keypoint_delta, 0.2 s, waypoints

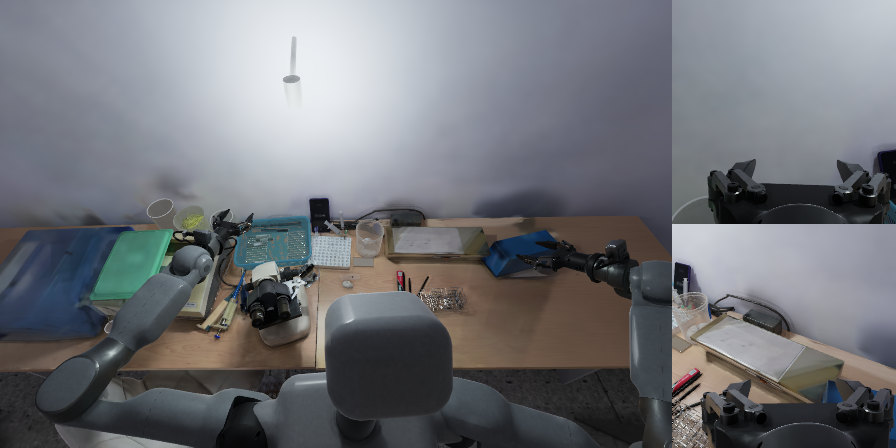R 562 800 545, -43 58 70, 86 1 52, 89. L -361 803 726, 20 27 94, 98 3 -21, 89. Camera 1068, -2 77 64, 100 3 0

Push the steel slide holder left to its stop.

R496503504497497498495499501
